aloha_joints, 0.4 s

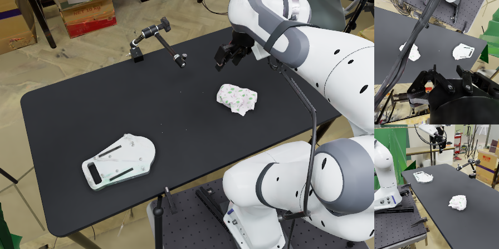R joints 4 -40 -17 -145 7 110 -28, 360 -31 399, 10 27 -96, -29 93 24, 64. Camera -218 303 1100, 50 -18 -85, -33 -94 0
[0.072, -0.695, -0.297, -2.534, 0.125, 1.915, -0.495, 0.76]

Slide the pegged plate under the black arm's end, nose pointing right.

[0.159, -0.692, -0.058, -2.652, 0.191, 2.062, -0.240, 0.46]
